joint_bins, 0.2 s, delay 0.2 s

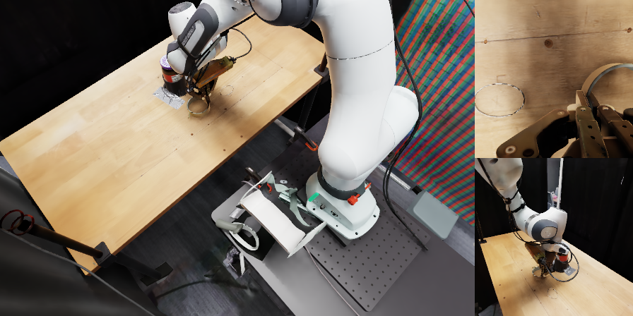R joints 2 31 5 -118 -2 138 9, 526 74 25, -19 0 -98, 0 100 0, 5. Camera -88 427 913, 36 -29 -89, -64 -77 -1

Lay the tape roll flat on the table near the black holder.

128 128 128 128 128 128 128 75
